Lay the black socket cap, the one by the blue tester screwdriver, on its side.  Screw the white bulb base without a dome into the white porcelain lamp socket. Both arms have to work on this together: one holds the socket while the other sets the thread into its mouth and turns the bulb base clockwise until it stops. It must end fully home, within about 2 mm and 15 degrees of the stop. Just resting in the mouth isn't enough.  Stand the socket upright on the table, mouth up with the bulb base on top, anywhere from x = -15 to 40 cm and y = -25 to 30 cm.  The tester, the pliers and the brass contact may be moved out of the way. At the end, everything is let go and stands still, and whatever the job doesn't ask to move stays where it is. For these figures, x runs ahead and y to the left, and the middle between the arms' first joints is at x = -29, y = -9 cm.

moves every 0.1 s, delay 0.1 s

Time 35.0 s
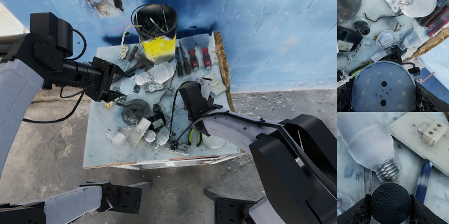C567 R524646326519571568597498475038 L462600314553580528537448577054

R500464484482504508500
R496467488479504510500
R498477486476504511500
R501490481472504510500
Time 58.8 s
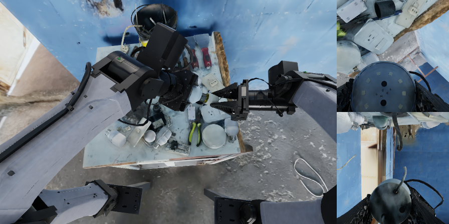C567 R527608303405527517482498402035 L511604308554580526538449577054

L507500501
L508501501
L508501502
L508501503
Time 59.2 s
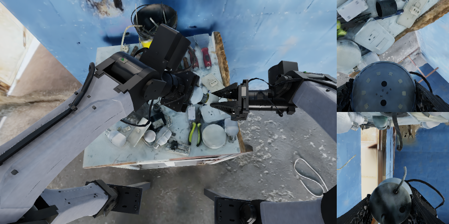C567 R527608303405527517482498402035 L512605307553581525538450578054

L509500503
L511500503502500498490
L513501502502501497490
R500498500 L512499503502501497490
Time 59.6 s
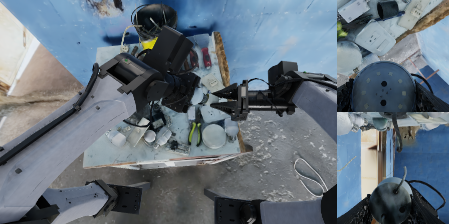C567 R527609303406528517482498402035 L512606307552582526538451579054

R500496500 L512498503503501496490
R499496500 L511497503503502496490
R499496500 L511497502502502496490
R499496500 L508498502502502497490
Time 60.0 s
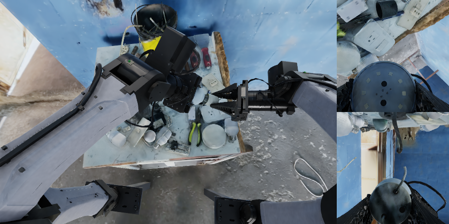C567 R527609303406528517482498402035 L513606307552581527538450578054

R500497500 L507499502501501497490
R500497500 L506499501501501497490
R500498500 L504499501
L503499501
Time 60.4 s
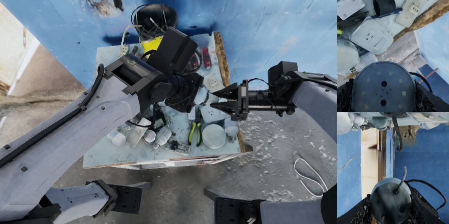C567 R527609303405527517482498402035 L515606307553581527538450578054

L502499501
L502500501
L502500501
hold
hold
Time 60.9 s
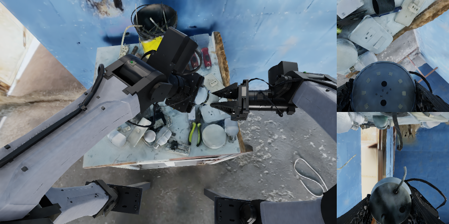C567 R527609303405527517482498402035 L515605308554580527538449577054

hold
hold
hold
hold
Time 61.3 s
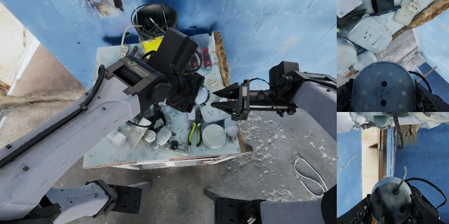C567 R527609303405527517482499402035 L515606308554580527537449577054

L503494506508503499490
L506489511516507498490
L507486512523509496490
R498498499 L506482512528511495490
R496496499 L505478511532511494490
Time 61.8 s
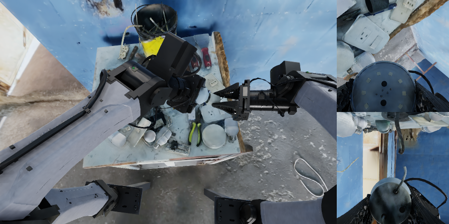C567 R528610303406529518481499402035 L517607308558576530540442571054

R496496499 L506475510534512494490
R496496499 L506474509535512494490
R497496499 L506473508536512494490
R497496499 L506472507536512494490
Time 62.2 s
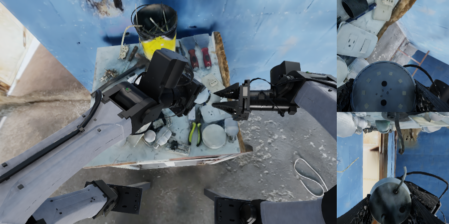C567 R528610303406529518481499402035 L517606309565565540543426551054

R497497499 L505471506536512493490
R497497499 L505471505536512493490
R498498499 L504471503536512493490
R498499499 L503476502528510494490
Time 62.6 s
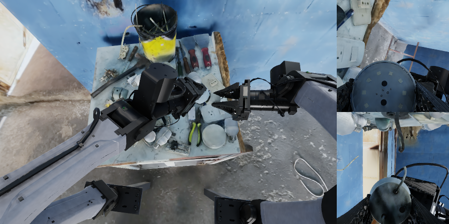C567 R528609303406528518481499402035 L518604309572550548544414525054

R498499499 L501481500521507496490
L500485500514505497490
L499488499511503497490
L499489499509503498490
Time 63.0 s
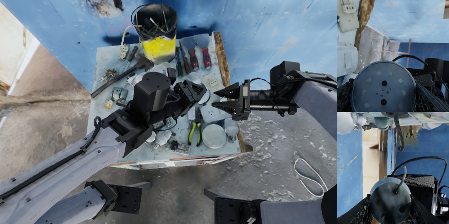C567 R528609303405527518481498402035 L518604309576541550542410510054

L498492499507502499490
L497495499506502499490
L496497498506502500490
L496498498505502500490
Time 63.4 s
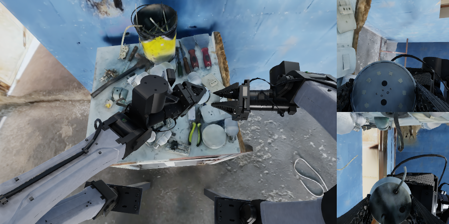C567 R528609303405527517481498402035 L518604309577538551540409507054

L497497498504502501490
L498497498504502502490
L498497498504502502490
L498497498504502502490
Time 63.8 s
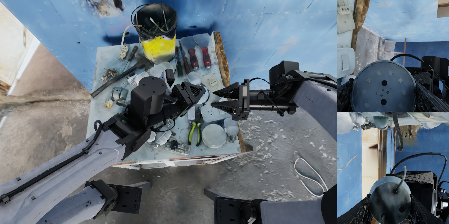C567 R527609303405527517482498402035 L517604309578536551539408506054

L497497499503502502490
L498498498503501502490
L498498498
R502501501 L498499499
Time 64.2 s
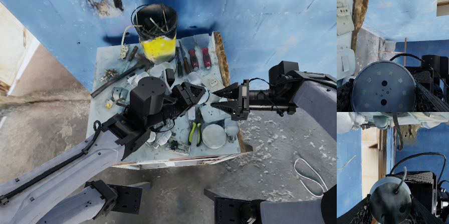C567 R527608303405527517482498402035 L517603308578536551540408503054

R502502501
R503502501
R503503501
R502503501 L497500500
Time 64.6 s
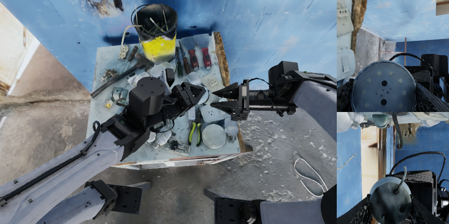C567 R527608303405526517482498402035 L517603308578535551540409502054

R502502501 L495499500
R502502502 L495500501499500500525
R503502502 L496500501499500500525
R503503502 L497501501499500500517
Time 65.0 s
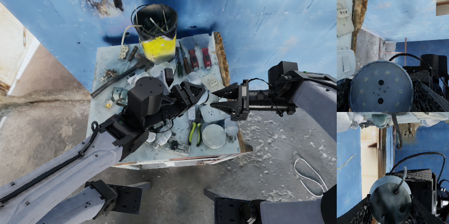C567 R527608303405526516482497402035 L516602308578535552540409502069

R503502502 L499502500
R503502502 L499502500
R502502502 L499502500
R502501501 L501507493492503499500
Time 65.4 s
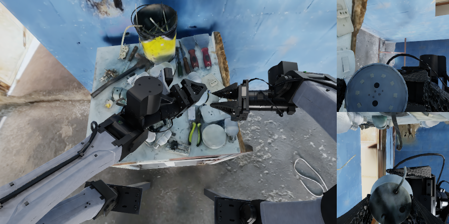C567 R527608303405527516482497402035 L516602308578535552540408502077

L503511487485506498500
L503511487485506497500
L504508488481507496500
L505504490478508495500
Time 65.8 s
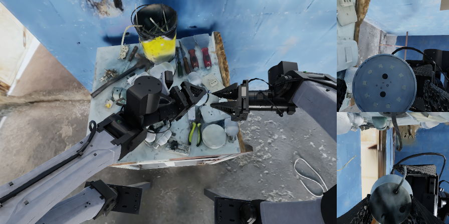C567 R527609303405527516482497402035 L516605306581539545539408508077

L505501492474510495500
L507499494472511494500
L507502493470512494500
L506505491469512495500
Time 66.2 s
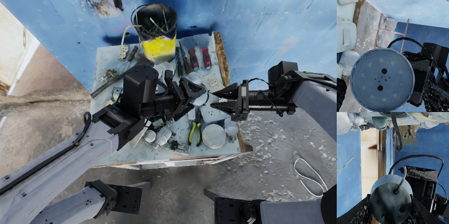C567 R527609303405527516482497402035 L516604305586541530535409522077

L505505490468513495500
L505503491468513495500
L505502491468513495500
L504503490468513495500
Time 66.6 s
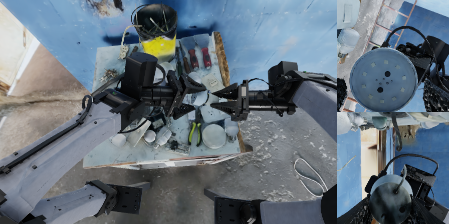C567 R527609303405527516482497402035 L517604304591541511534415540077

L503503489467513495500
L502503489467513495500
L502503493473510497500
L502503497481507498500
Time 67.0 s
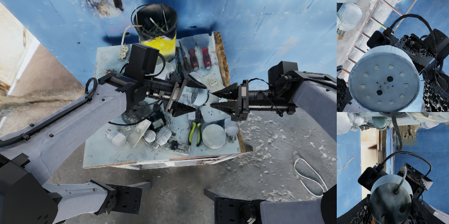C567 R527609303405527516482497402035 L518604303593537491535425556077

L502504500487504499500
L502504502491503500500
L502505504492502500500
L503506507493502500500
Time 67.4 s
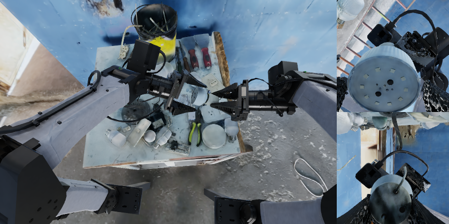C567 R527609303405527516482498402035 L518604304593534486536429561077

L502506505494502500500
L502506503494502501500
L501506500494502501500
L502505500494502501500
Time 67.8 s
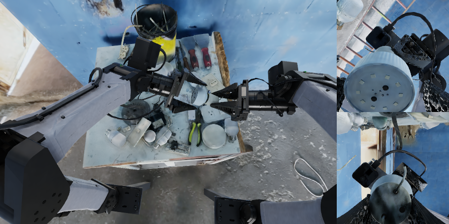C567 R527609303405527516482498402035 L518604305593534485536429561077

L502506500494501500500
L502506501494501500500
L502505500494501500500
L501503500495501500500
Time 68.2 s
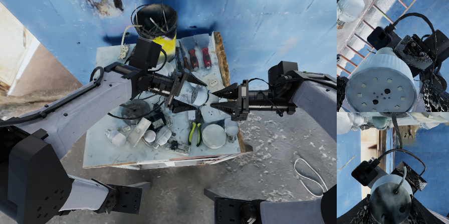C567 R527609303405527516482498402035 L519605305593534484537430562077

hold
hold
hold
hold
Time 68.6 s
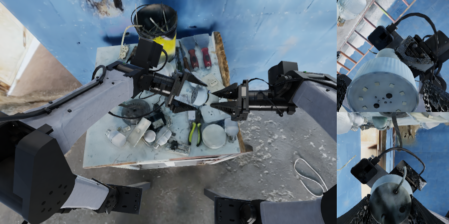C567 R527609303405527516482498402035 L519605305592533482537432564077

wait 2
L499501502500499500494
L498502503500498500494
L498502503501498500488
L499502502501499500488
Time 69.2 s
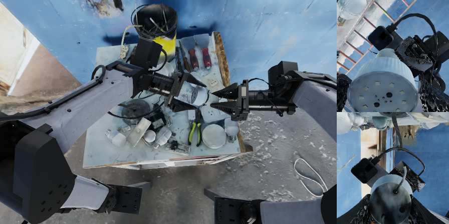C567 R527609303405527516482498402035 L518605305593533482537433565070

L500502501502499500488
L500502500502499500488
L500502500502499500488
L500502500502500500488
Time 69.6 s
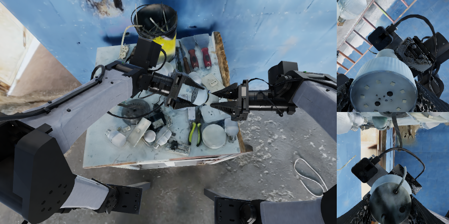C567 R527609303405527516482498402035 L518605305593533482536434565054

L500502500503500500494
L500502500502500500494
L500502500502500500494
L500501500502500500504
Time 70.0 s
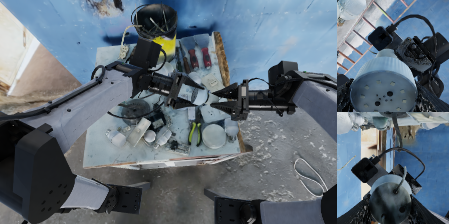C567 R527609303405528517482498402035 L518606305593533483536433565053

hold
hold
hold
L500500500501500504500
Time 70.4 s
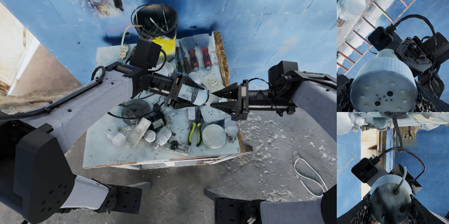C567 R527609303405528517482499402035 L518606306593533483536433565053

L501499500502501508500
L501499500517507505500
L500499501532512501500
L501502501544517497500
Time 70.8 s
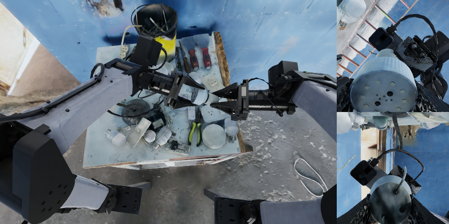C567 R527609303405527517482499402035 L518605306592536483539428557053

L501502501549520494500
L501502501552521494500
L501502501554522493500
L501502501555522493500
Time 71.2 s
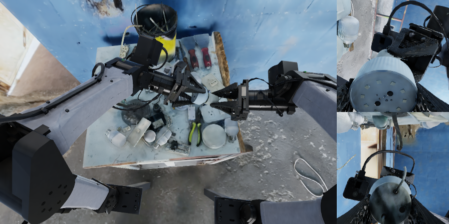C567 R527608303405527517482498402035 L519604305592537483539408510053

L502502501556523493500
L502502501556523493500
L502502501557523492500
L503501501558524492500
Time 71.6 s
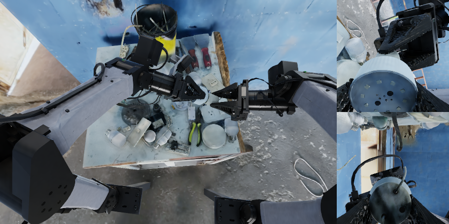C567 R527609303405527517483499402035 L519604305591537483527414457054

L500500500500500500500
R499500498493501501490 L500500500500500500500
R499500498492502501490 L500500500496499500500
R499500498496501501490
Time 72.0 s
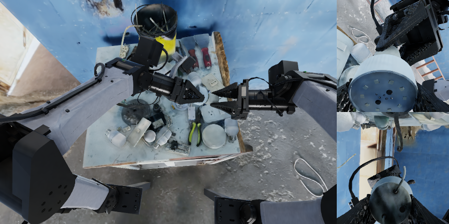C567 R527609303405527517483502401035 L519605304591538483522421443053

R499500499496501500490
hold
R500500499498500500531
R500500499498500500531
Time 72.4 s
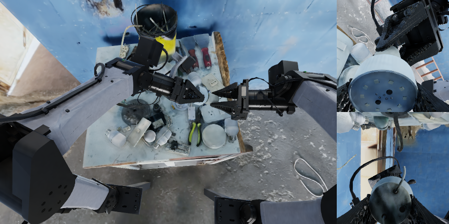C567 R527609303405527517482500402036 L519605304591538483523420444053

R500500499499500500527
R500500501504499499500
R501500502506499499500
R501500502506499499500
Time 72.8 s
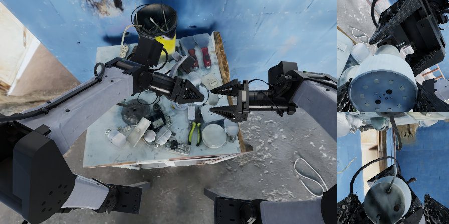C567 R527609302405527516481493402065 L519605304591538483522421442053

R513504500510497495500
R526509498514495491500
R530509499515494486500 L487504495500500507500
R526513497514492483500 L473509490501500514500
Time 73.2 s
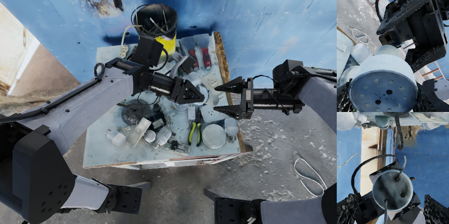C567 R531607304406529518482505402065 L519605304591538483522422442053

R514513493509492486500 L472509489501500515500
R512510494510491485507 L474506495503499519500
R514509496510492483507 L478501499504500521500
R517506499513492480506 L482501502505500524500
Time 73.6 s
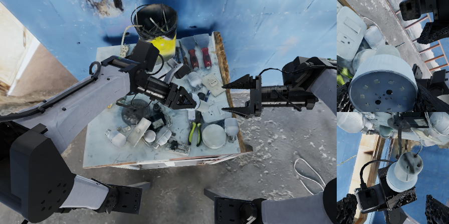C567 R536607304409539517490520403069 L512610302584551483533425442053

R518504500515492479500 L483505502504500526500
R518502500516491478505 L484513499502500529500
R519499500518491477500 L485518496500500530500
R519496500519491477505 L485520494500500531500
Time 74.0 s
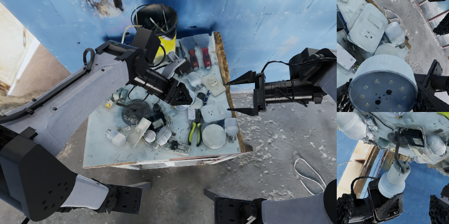C567 R539607305416551517502534406076 L509611305572568488548439437053

R519495500519491477500 L483519495500499531500
R520496501519491477505 L482517496501499531500
R521496502520491476500 L482516496501498531500
R522496503520491476505 L481515495501497531500
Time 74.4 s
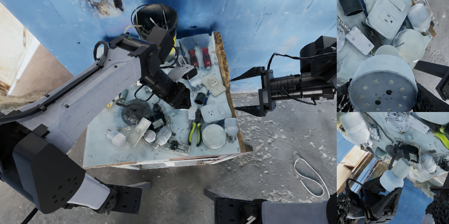C567 R543604305425563520517548414082 L507617304552585489560455434053

R523495506522491476500 L480515495501496532500
R523494509523491475500 L480516496501495532500
R524494511524491475500 L480517498502495532500
R525494512525491474506 L482524500502495531500
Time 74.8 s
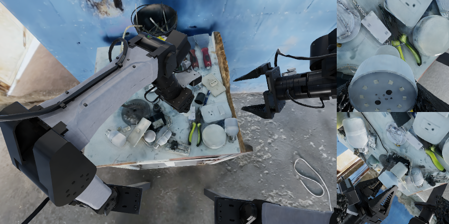C567 R546602305435571525532556424085 L505622304529595492568473432053

R525494513525491475506 L485529502502495530500
R521497512519493480500 L486522502502495523500
R519499512517494482500 L489519502502495519500
R519502511514495483500 L490514502503495514500
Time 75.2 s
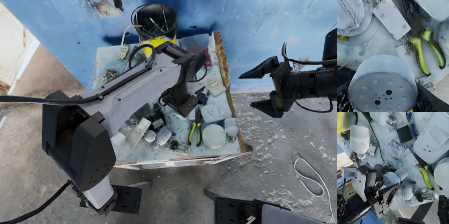C567 R550598306444576534548562438091 L504632304508599492572489432053

R518501511514496483500 L493514502502496513500
R517501509514496484500 L496515502502497511500
R515502508511497487500 L496512503502497509500
R513503508509498490500 L496508503503497507500
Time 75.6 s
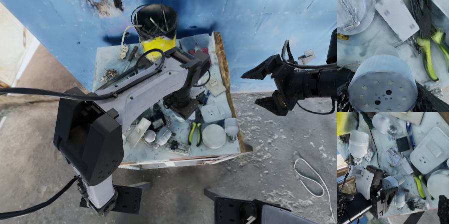C567 R552597307450578538556563445091 L504637303501600492574494433053

R511504509507499492500 L496507501503497506500
R511505508506500493500 L496508499502497506500
R511505508506500493500 L495508497501497507500
R510505507505500493500 L492509494501497507500
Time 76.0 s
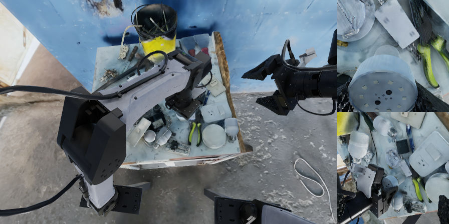C567 R553597307451578539558562448091 L506638304501600494574495433053

R509502507505500494500 L490510492500497507500
R507500506504500496500 L489510492500497507500
R504499504503500497500 L490505495501498506500
R502500502 L492502497502498506500
